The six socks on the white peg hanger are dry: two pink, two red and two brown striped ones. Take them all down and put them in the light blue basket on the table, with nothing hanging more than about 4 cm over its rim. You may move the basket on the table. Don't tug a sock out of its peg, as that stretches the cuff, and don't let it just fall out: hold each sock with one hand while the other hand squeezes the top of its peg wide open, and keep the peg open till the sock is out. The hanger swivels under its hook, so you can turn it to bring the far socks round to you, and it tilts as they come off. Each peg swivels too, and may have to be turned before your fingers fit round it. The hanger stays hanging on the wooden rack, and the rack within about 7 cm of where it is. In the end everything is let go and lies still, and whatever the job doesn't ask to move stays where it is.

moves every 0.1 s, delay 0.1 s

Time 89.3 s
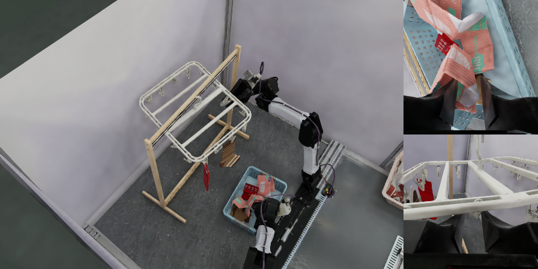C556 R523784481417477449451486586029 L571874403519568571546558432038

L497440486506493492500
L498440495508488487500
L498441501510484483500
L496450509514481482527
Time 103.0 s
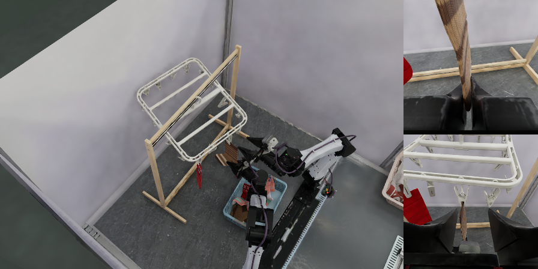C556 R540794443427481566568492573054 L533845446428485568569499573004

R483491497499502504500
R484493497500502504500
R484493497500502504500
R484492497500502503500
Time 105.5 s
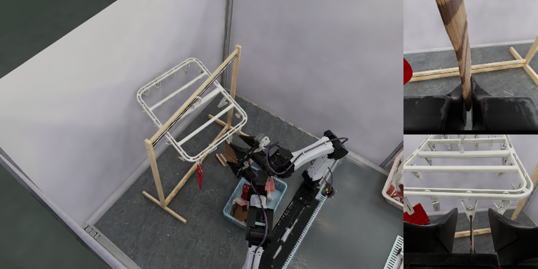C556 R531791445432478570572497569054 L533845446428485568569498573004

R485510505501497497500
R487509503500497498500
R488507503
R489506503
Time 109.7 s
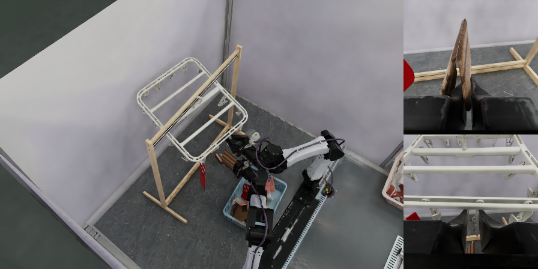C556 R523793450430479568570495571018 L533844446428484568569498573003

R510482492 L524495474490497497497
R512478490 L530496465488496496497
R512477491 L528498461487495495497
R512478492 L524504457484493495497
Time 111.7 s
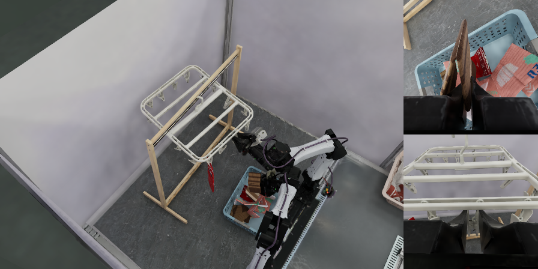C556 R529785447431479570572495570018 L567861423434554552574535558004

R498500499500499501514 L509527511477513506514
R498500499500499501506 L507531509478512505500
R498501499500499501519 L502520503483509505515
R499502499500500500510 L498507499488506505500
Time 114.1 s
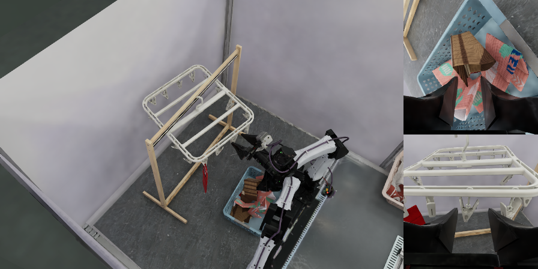C556 R533786442431479569572495570054 L573868428438564546579552533039

L501489500507503504500
L502478499514506508500
L502469497519508512500
L502458498523510513500
L495453503528509512508
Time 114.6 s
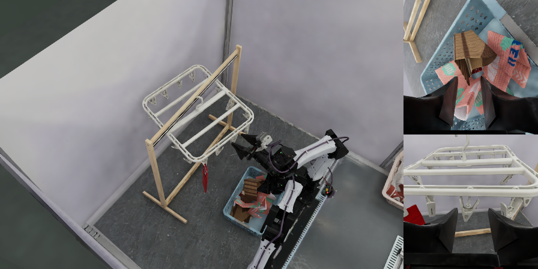C556 R533786442431479569571495570054 L574866426436554554576556533039

L487456505529508511508
L474462505530505508514
L466464507532504505509
L461465508533503502516
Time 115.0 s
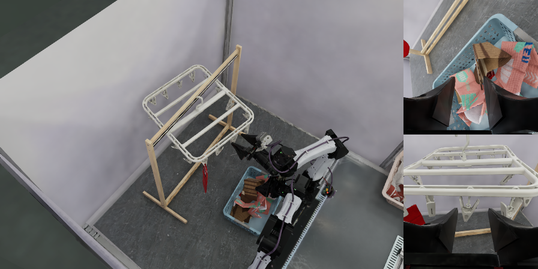C556 R533786442431479569571495570054 L570858422437533570573556539051

L456464510535502499510
L466467510529502498507
L465468504528503497505
R499499499 L464468498527504496505
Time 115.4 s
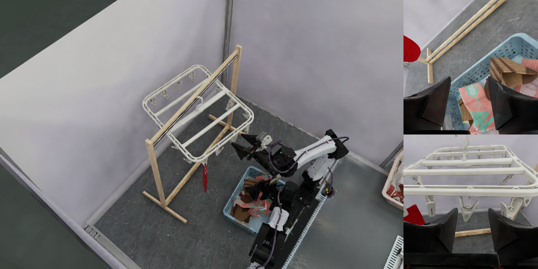C556 R533786442431479569571495570054 L559853421437515576572548551065

L467471496525505496500
R496499493500499501500 L467472493524507495500
R494499487 L469474491523508494500
R491499481499498501500 L466476487521509494500
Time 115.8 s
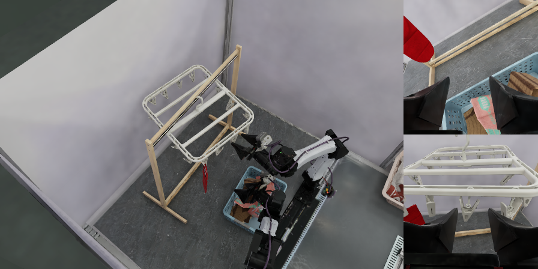C556 R533786442431479569571494570054 L546849416435501576571536560068

R491499483 L476478491518509495500
R487498480 L478479491517509495507
R485497476497500503500 L478482489516510494507
R481496469497500503500 L472485484515510494505
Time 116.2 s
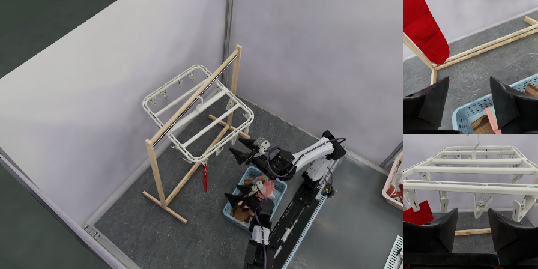C556 R530786435428479566569493572054 L536844410435493576573522565073

R485498474497500502500 L477486487514509494500
R483498476497500502500 L481485489514510493511
R481497477497501503500 L482487489513511492511
R478495473497500503500 L477489485512511492508
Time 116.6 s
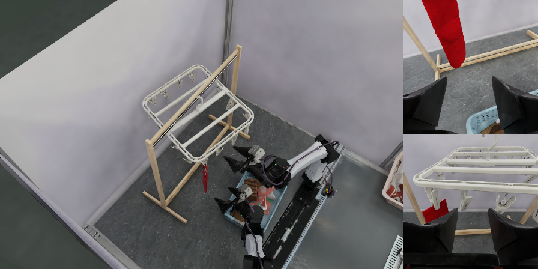C556 R524786426427479565567493574054 L525840404434487574574509567082

R480500475497500502500 L481492487510510493500
R482502478 L496501496505511496500
R485500483497500501500 L508510505500512498500
R486498486497500502500 L512514507497511499500
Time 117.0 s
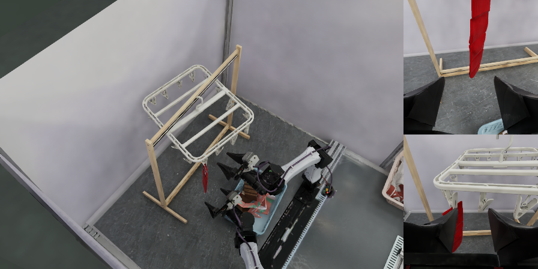C556 R517785418426478564566495575054 L516834398433482572574495567086

R487501487 L511512505497509500500
R488503487 L509510504498508501500
R488505488 L508508503499508501500
R490505489 L507506503499507501500
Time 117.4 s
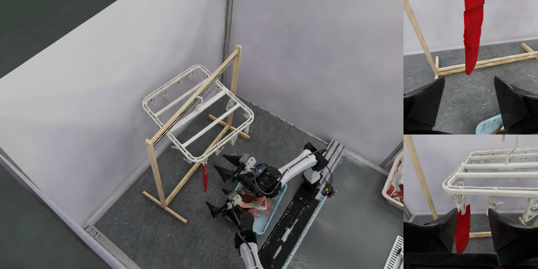C556 R514784415426478563566497576054 L517837398436484575576496564086

R491504490 L505501503501505501500
R492503491499500499500 L502496502502503501500
R492504491 L500496500
R494505493 L499495499
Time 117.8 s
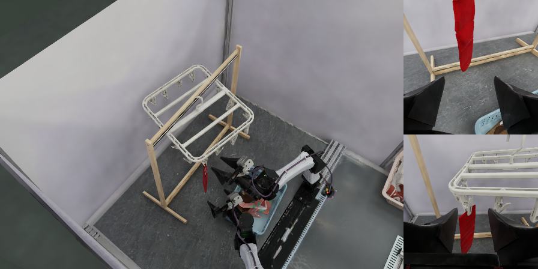C556 R512784412426478563565498576054 L519839399440486579580497560086

R495505494 L499495499
R496506494 L499496499
R496505495 L499498499
R496505495
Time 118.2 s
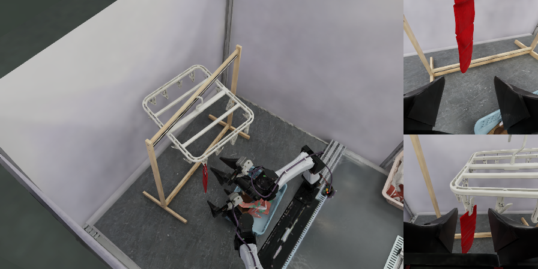C556 R511784412426478563565497576054 L519837399441484579580496559086

R497505496
R498505498
hold
hold
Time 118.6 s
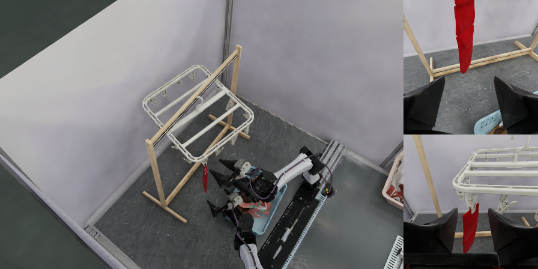C556 R510786410425479563565496576054 L519837399441483579580496559086

hold
hold
R499499501 L489501510
R498499501 L478502521499499500500
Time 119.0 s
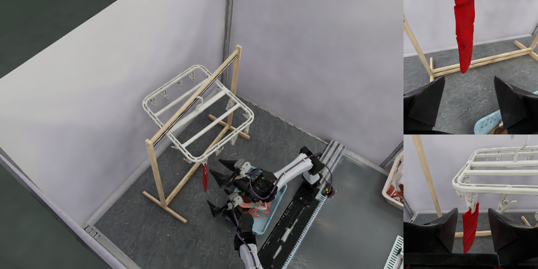C556 R510786411426479563565497576054 L519837399441483579580496560086

R498500501 L477502524
R498500501 L480495533
R498502501 L484485538504505500500
R498502501 L481482542505504500500
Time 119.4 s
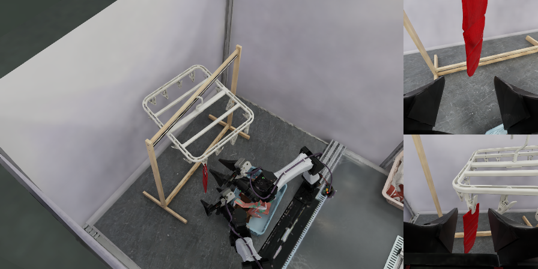C556 R510785410426479563565498576054 L510842404437488577577499563086

R498501501 L481485542505504500500
R498501502 L489488532504504500500
R499501502 L496489524504504500487
L500488518504504500487
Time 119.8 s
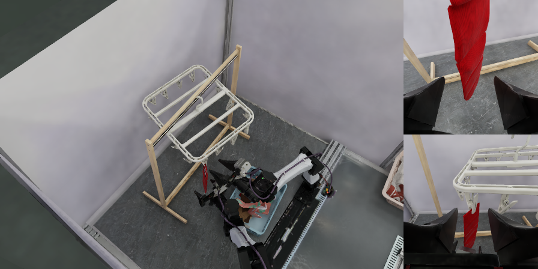C556 R510786410426479563565497576054 L504841413437488577578500563084

L502487516505503500475
L504489515504503500483
L504490512504503500472
L503490511504503500482
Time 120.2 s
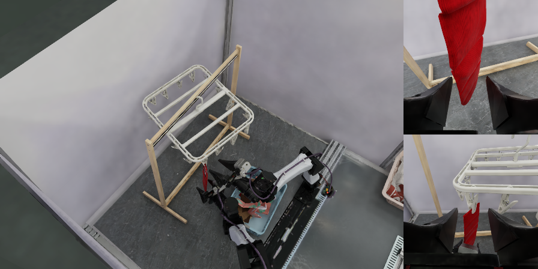C556 R510786410426479563565497576054 L504841415438487578578499562055

L502489510504502500472
L502490510504502499483
L501491510503502499473
L500491509503502499484
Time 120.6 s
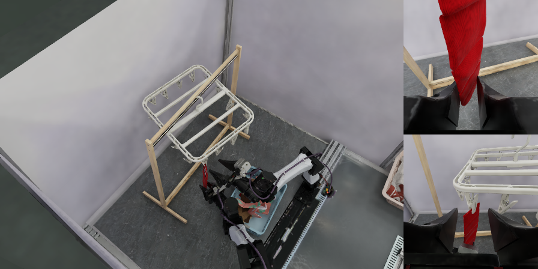C556 R510786410426479563565497576054 L504840415438487577578499562022

R499501500 L500492507503502500480
R498502501 L501496506502502500489
R496505504501501500500 L501498506502497500489
R494508507 L501500507502493499489
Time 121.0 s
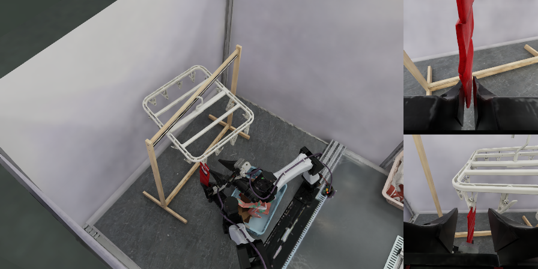C556 R510786410426479563565498576054 L504839416439485578579498562011

R492510508 L500501507501491499490
R491512508 L500499506501489500490
R492512505 L497497503502488500490
R492512504 L497497502502487501490
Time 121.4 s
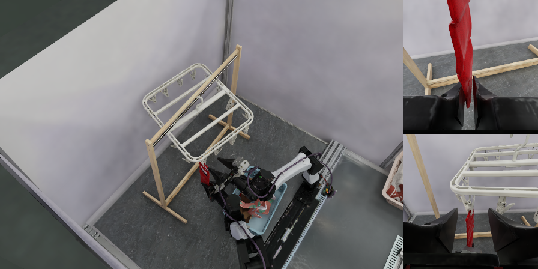C556 R509787413427479565566497575054 L505841417434486574575498566011

R492512504 L497499502502486501490
R492512504501499499500 L497499502501487501490
R494510503 L497498501501490501490
R495508501 L497496500501493501490
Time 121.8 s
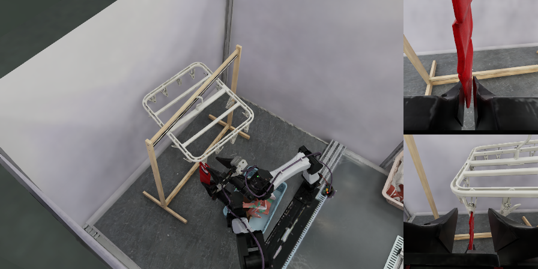C556 R507788415427479565566498575054 L505842418427486566567497574011

R496508499 L498495500501495501490
R497507498 L499496502
R497507499 L501497503
R497508499 L501498503
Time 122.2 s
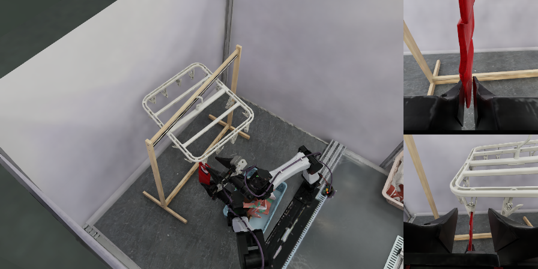C556 R507788415426479564566498575054 L504841417423484562564496577011

R497507499
R498505500
R499503500
R499502500
